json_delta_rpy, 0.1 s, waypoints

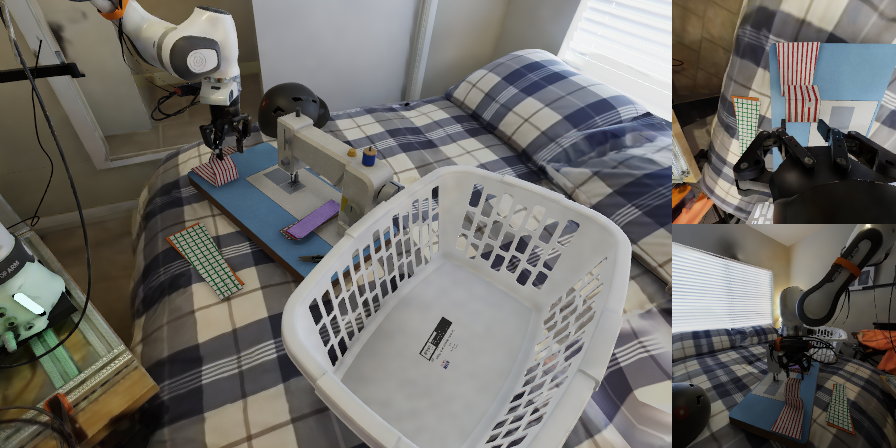R 539 38 187, -9 2 -100, 99 -5 -9, 57. Camera 91 -713 732, 55 45 -70, 65 -76 2

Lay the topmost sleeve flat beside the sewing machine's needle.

{"arm": {"position": {"x": 0.9, "y": -31.7, "z": -63.5}, "rotation": {"roll": 1.2, "pitch": -1.2, "yaw": -0.6}, "grip": 0.54}}
